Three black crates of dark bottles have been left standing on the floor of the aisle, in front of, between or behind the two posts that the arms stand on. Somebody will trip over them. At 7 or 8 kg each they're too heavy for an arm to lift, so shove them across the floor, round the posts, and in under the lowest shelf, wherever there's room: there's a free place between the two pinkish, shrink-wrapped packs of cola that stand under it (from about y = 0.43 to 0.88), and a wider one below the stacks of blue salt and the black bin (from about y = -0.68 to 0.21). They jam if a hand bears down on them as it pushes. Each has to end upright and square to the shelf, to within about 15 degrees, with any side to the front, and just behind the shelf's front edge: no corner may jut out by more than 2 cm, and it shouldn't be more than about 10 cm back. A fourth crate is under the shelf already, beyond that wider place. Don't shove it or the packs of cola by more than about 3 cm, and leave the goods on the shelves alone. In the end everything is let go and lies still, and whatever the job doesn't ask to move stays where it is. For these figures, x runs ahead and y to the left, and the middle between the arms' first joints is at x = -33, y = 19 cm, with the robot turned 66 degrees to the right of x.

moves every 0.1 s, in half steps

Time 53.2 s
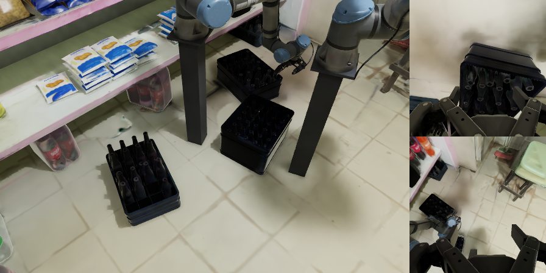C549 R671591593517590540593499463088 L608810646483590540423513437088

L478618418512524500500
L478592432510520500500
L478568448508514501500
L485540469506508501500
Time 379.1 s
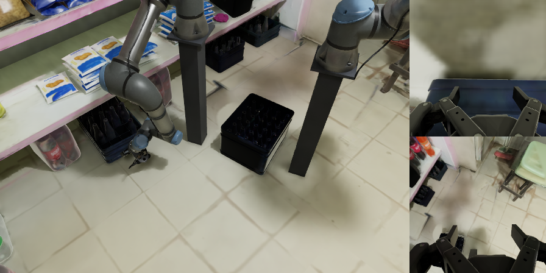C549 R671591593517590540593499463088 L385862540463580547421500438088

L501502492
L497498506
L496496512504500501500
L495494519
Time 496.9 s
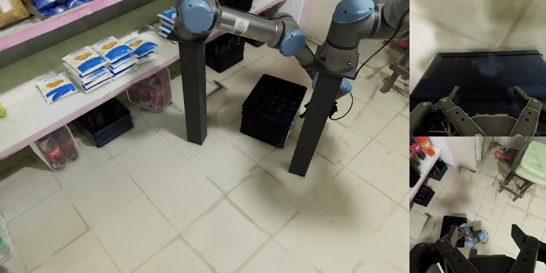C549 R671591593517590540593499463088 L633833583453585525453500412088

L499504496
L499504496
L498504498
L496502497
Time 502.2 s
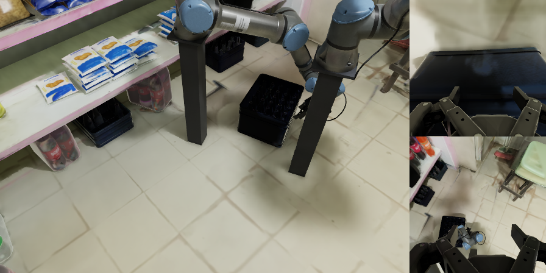C549 R671591593517590540593499463088 L625834583453585525452500412088

L480496511
L500500500
L500500500500500500500
L496502499
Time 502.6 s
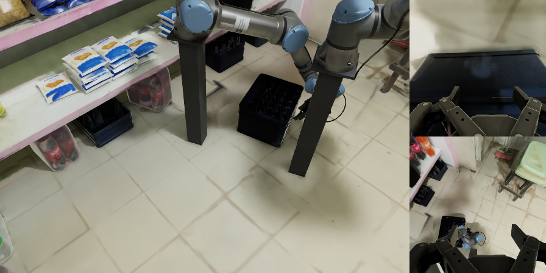C549 R671591593517590540593499463088 L624835582453585525452500412088

L508496503
L514496500
L507498509
L513494520502500502500
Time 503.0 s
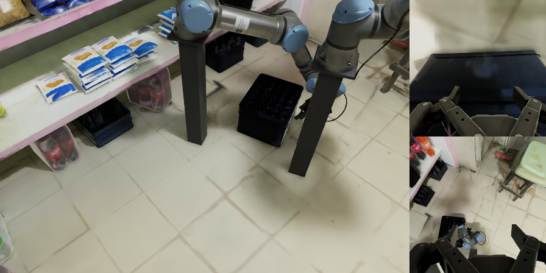C549 R671591593517590540593499463088 L626835583453585525453500412088

L516494525
L503496519
L490500511
L483500507
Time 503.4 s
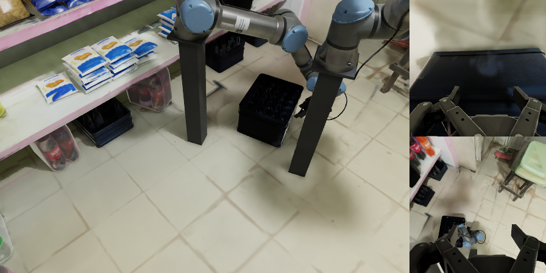C549 R671591593517590540593499463088 L626835586452584526453500412088

L486496510
L486494510
L480496511
L500500500500500500500
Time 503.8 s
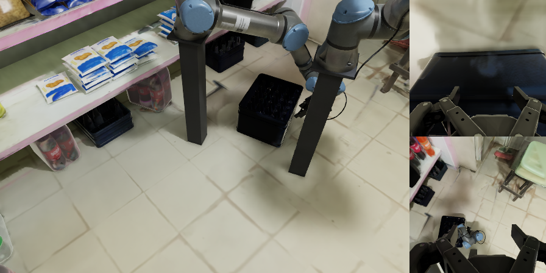C549 R671591593517590540593499463088 L626835585454585526452501412088

L500500500
L508496503
L512498502
hold
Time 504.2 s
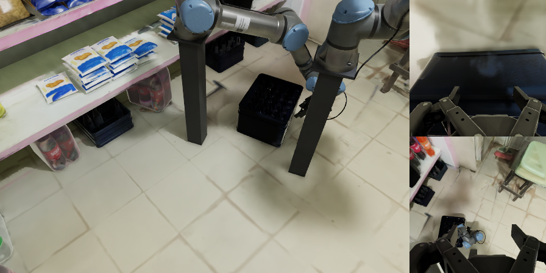C549 R671591593517590540593499463088 L626834586454585526452501412088

hold
L493500503
L487500506501500504500
L481498507
L486494510
L478498509
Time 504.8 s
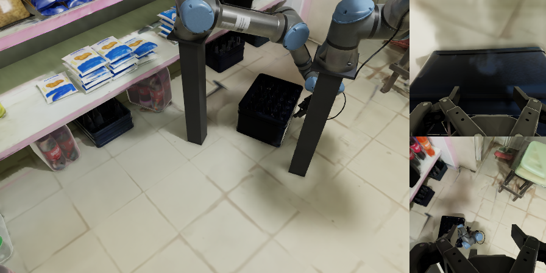C549 R671591593517590540593499463088 L624834586453584526452501412088

L474500512
L500500500500500500500
L500500500
L519504497
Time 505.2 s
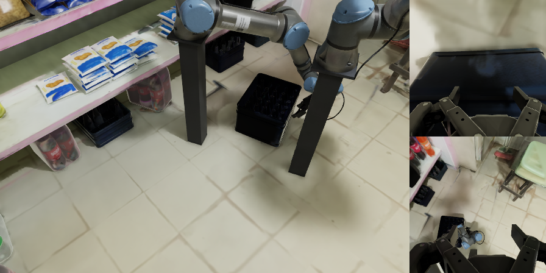C549 R671591593517590540593499463088 L624834586453584526452500412088

L527500496
L502502498
L494500501500498502500
L481498507
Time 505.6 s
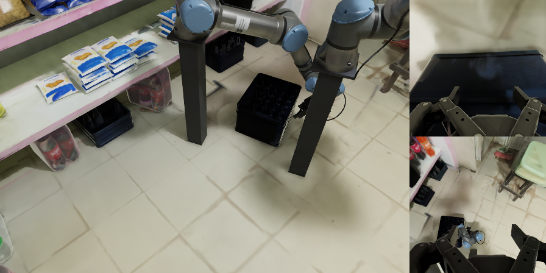C549 R671591593517590540593499463088 L624835585452584526453500412088

L486494510
L487496508
L489496508
L486496510
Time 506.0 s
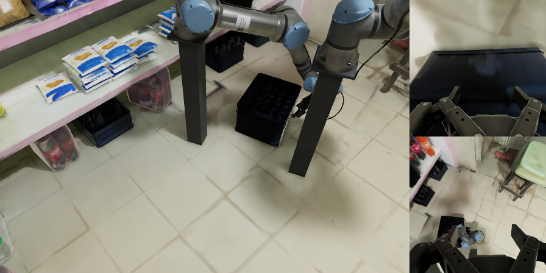C549 R671591593517590540593499463088 L622835586452584526453500412088

L482496511
L500500500
L500500500500500500500
L527504494
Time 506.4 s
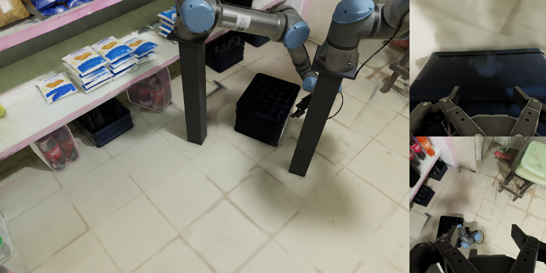C549 R671591593517590540593499463088 L623835586453584526453500412088

L521498493
L507502497
L493500503
L487498504502500502500
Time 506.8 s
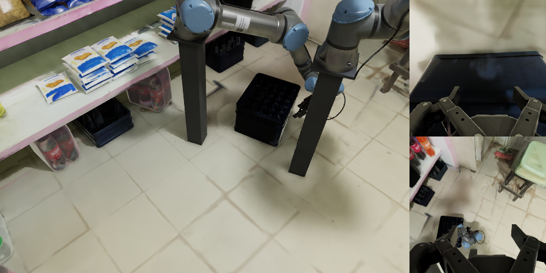C549 R671591593517590540593499463088 L623835586452584526453500412088

L481498507
L487494508
L487496508
L486494510
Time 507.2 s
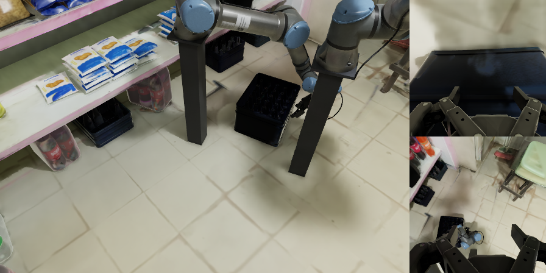C549 R671591593517590540593499463088 L621835586452584526453501412088

L482496511
L478496513
L482498509
L476498510
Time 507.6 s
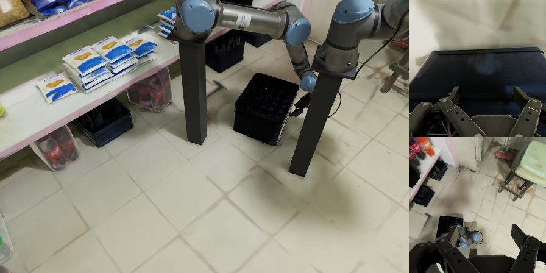C549 R671591593517590540593499463088 L619834587453584526453501412088

L500500500500500500500
L500500500
L521502495
L517498497
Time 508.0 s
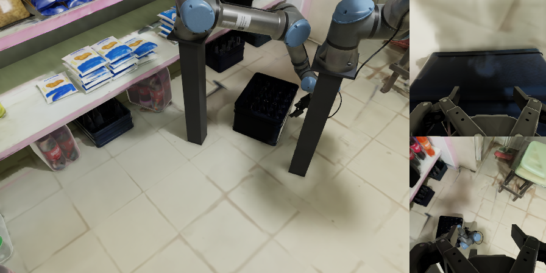C549 R671591593517590540593499463088 L620834587453584526453501412088

L509500497
hold
hold
hold
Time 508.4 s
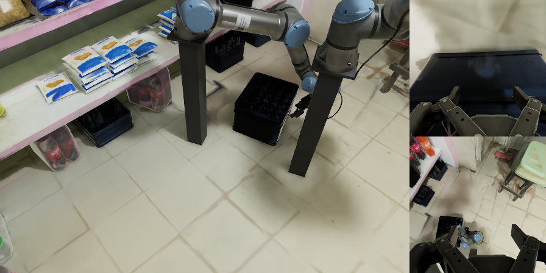C549 R671591593517590540593499463088 L620835586453584526453501412088

hold
L495498503500500502500
L489498504501500504500
L483498507
L483496507
L481498507
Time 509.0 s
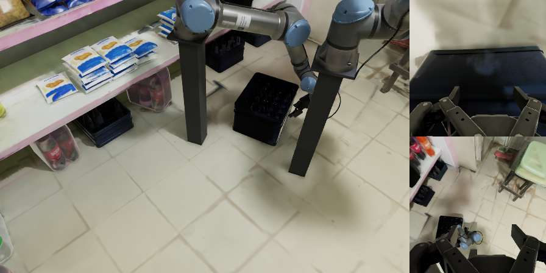C549 R671591593517590540593499463088 L618834587452583527453501412088

L480496509
L476498512
L500500500500500500500
L500500500
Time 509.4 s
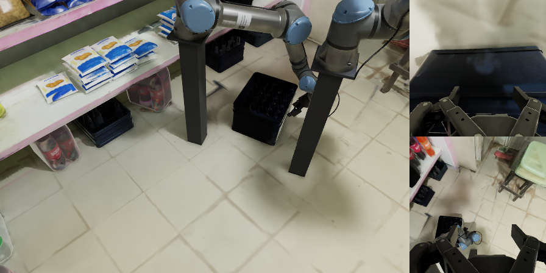C549 R671591593517590540593499463088 L617834587452584526453501412088

L530504492
L517500495
L496502499
L483500503499500504500
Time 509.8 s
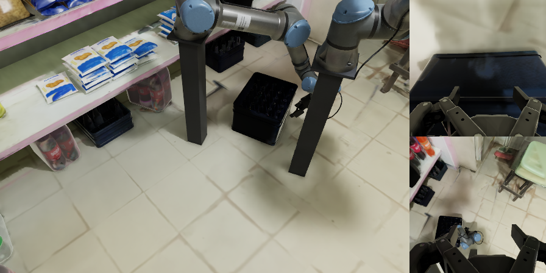C549 R671591593517590540593499463088 L619834587452584526453501412088

L481498507
L485496508
L481498507
L485496508
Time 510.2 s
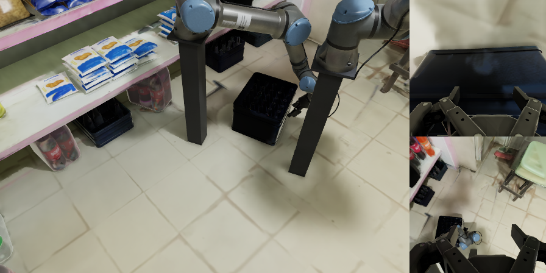C549 R671591593517590540593499463088 L616834587451583526453500412088

L484496510
L478496511
L500500500500500500500
L500500500
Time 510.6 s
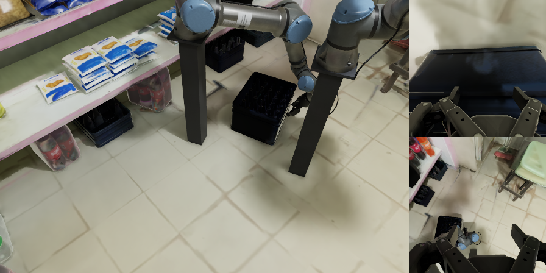C549 R671591593517590540593499463088 L615834588452584526453500412088

L525506494
L517500497
L505502497
L496502499
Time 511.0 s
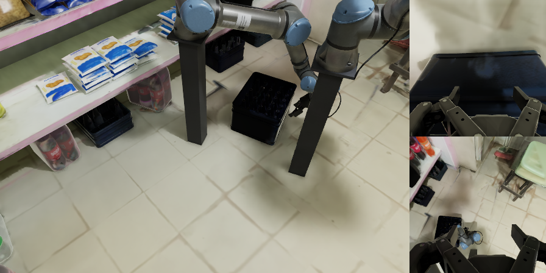C549 R671591593517590540593499463088 L618834587452584526453500412088

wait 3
L509502493
L520502489
L529500484
L529500484
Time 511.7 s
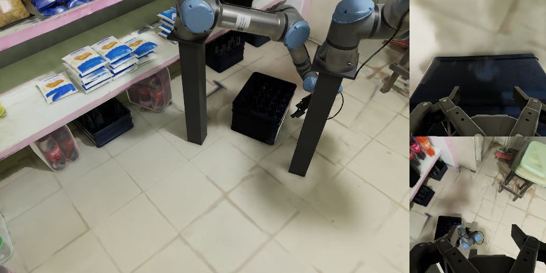C549 R671591593517590540593499463088 L622834585452584526453500412088

L520500489
L509512495
L498524502
L495534503
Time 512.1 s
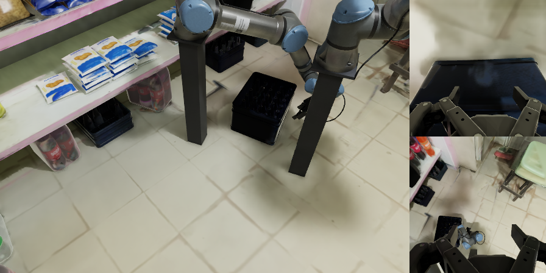C549 R671591593517590540593499463088 L623837584452584526453500412088

L495534505
L495528505
L497528506
L495528505498500498500
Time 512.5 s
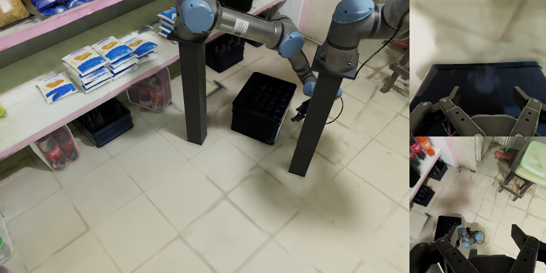C549 R671591593517590540593499463088 L623841585452584526453500412088

L497532506
L495532505
L497530504
L489516504
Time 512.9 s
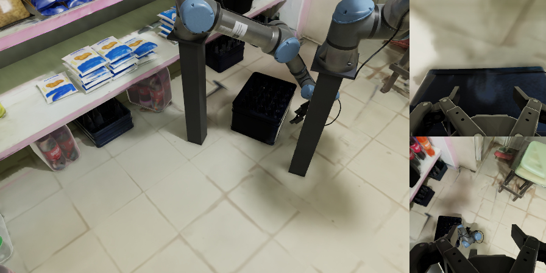C549 R671591593517590540593499463088 L622847586453585525453500412088

L485504506
L481498507
L489494508
L487494508
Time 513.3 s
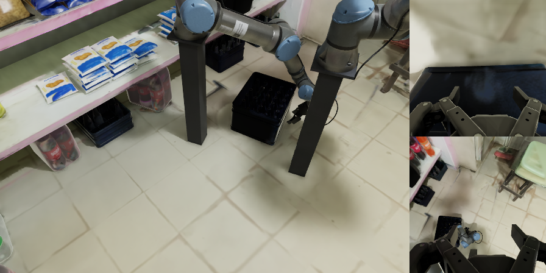C549 R671591593517590540593499463088 L618848586453584525453500412088

L486494510
L486496510
L487496508
L493496505
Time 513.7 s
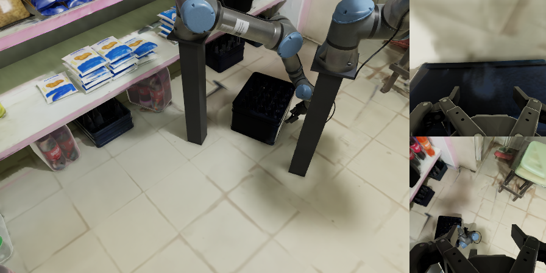C549 R671591593517590540593499463088 L615848587453584525453500412088

L495496505
L495496505
L491496507
L489496508
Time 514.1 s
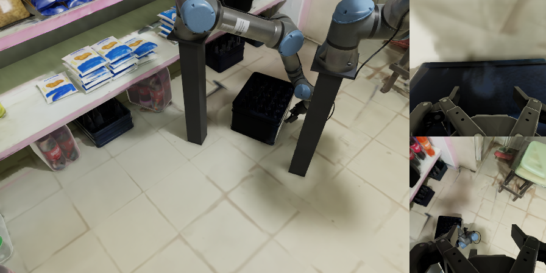C549 R671591593517590540593499463088 L614847588454585525453500412088

L484496510
L482498509
L482498509
L500500500500500500500
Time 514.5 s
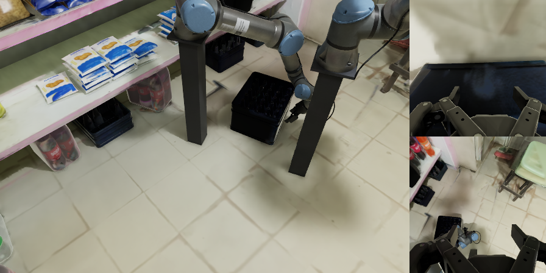C549 R671591593517590540593499463088 L615847588454585525453501412088

L500500500
L508498503
L512498502
hold
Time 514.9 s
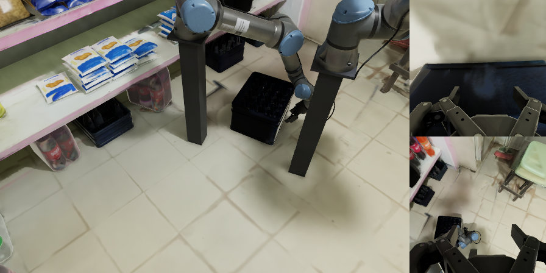C549 R671591593517590540593499463088 L615847588454585525453500412088

L492500501
L489498504501500504500
L483496505
L485494508
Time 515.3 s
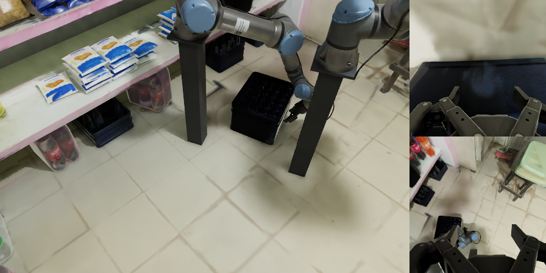C549 R671591593517590540593499463088 L614847588453584526453500412088

L479498507
L500500500
L500500500
L515504496
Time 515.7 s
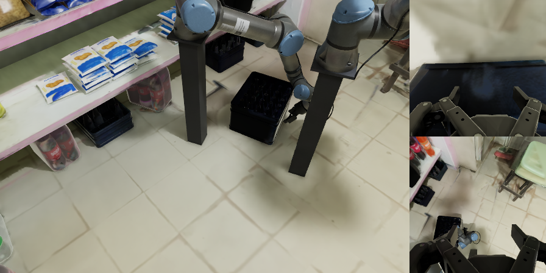C549 R671591593517590540593499463088 L613847588453584526453500412088

L512498498
L507500497
hold
L507502509
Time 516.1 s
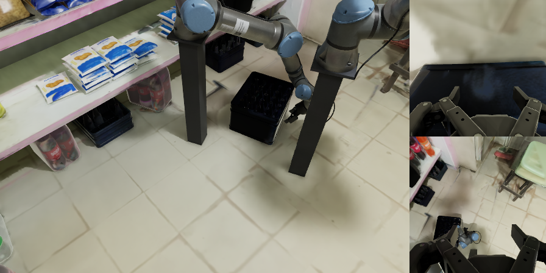C549 R671591593517590540593499463088 L615847588452584526453500412088

L517502521
L507500521
L492500513
L481498505
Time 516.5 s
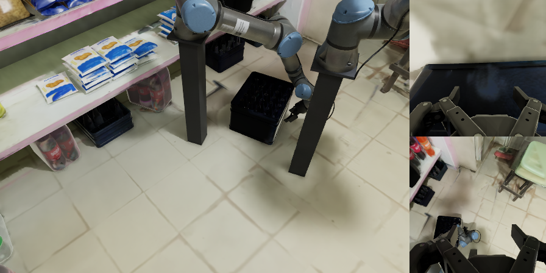C549 R671591593517590540593499463088 L614848590452584526453500412088

L487496508
L485494508
L485494508
L478496511
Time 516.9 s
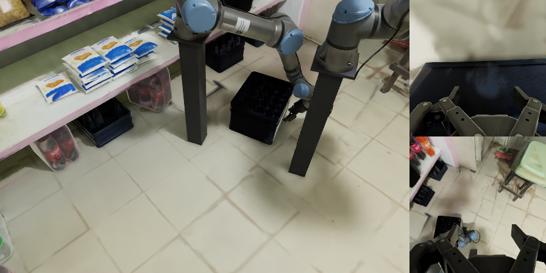C549 R671591593517590540593499463088 L613847590453585526453500412088

L474498510
L474498510
L478500509
L500500500500500500500
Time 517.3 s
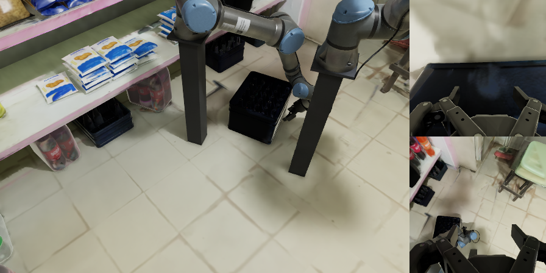C549 R671591593517590540593499463088 L612847591453585526453501412088

L500500500
L525502496
L519496497
L510500498
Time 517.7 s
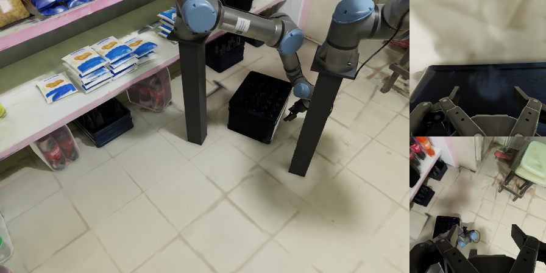C549 R671591593517590540593499463088 L614847591454585526453501412088

L492500501501500504500
L485500504504500511500
L481498505505500509500
L481498505
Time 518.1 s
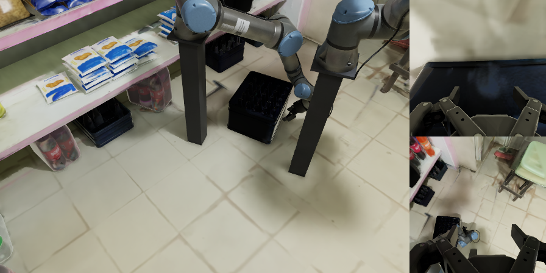C549 R671591593517590540593499463088 L611847591450582527453500412088

L481498505
L487496508
L480496511
L476496510
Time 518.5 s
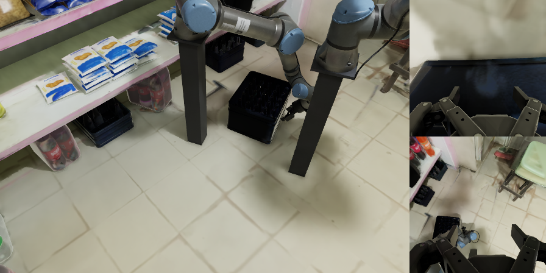C549 R671591593517590540593499463088 L610847592451583527453501412088

L476498510
L500500500500500500500
L500500500
L529502494
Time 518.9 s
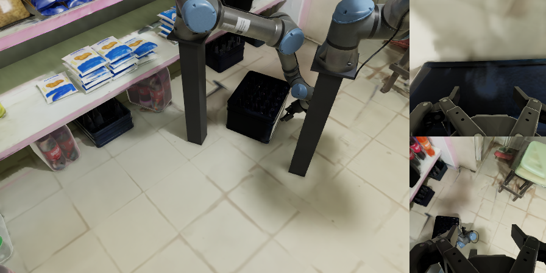C549 R671591593517590540593499463088 L610847592451583527453501412088

L521498497
L507502497
L491500503501500504500
L485498504503500509500
